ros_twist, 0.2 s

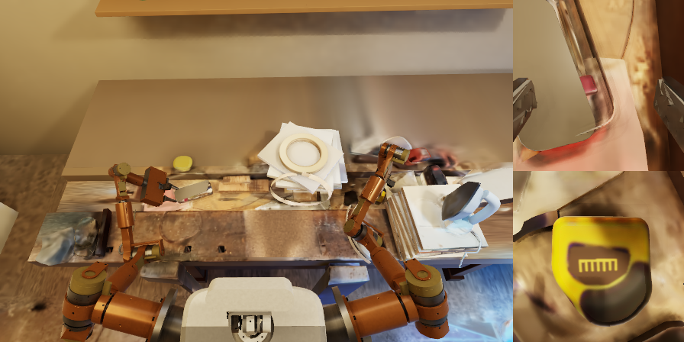R 544 -572 79, -14 -24 -96, -86 51 0, 84. L 524 375 92, 2 -64 -76, -100 -3 -1, 55. Camera -88 -22 1299, 52 2 -85, 0 -100 -2

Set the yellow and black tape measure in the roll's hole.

right_twist: {linear: {x: -0.005, y: -0.002, z: -0.061}, angular: {x: 0.11, y: -0.09, z: -0.04}}
right_gripper: {position: 0.084}
left_twist: {linear: {x: 0.000, y: 0.000, z: 0.000}, angular: {x: 0.00, y: 0.00, z: 0.00}}
left_gripper: {position: 0.055}
